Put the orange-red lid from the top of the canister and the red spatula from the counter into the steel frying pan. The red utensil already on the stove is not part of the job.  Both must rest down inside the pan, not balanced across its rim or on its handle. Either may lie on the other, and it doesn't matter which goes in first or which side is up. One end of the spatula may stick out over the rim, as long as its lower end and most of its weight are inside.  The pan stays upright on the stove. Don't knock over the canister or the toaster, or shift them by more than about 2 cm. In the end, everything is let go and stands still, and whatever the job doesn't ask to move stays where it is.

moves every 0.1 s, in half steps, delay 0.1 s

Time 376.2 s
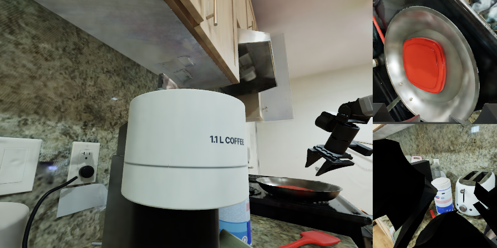C490 R620520395497584554518554418045

R461492448489500489500
R464482456493502489500
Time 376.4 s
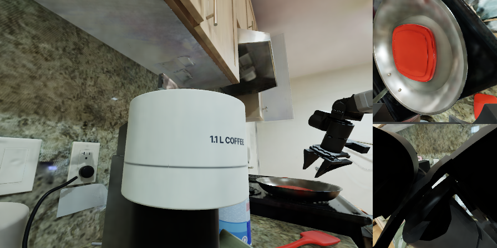C490 R614523389499588548523547415045

R458478452493502489500
R449480445491502487500
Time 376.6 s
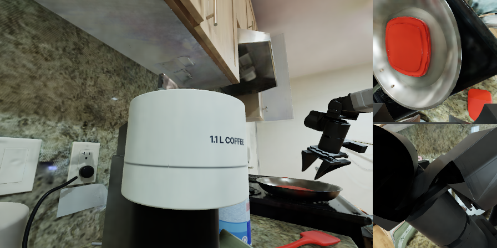C490 R612524386502590545525543413045

R456478461497502494500
R458488462497502494500
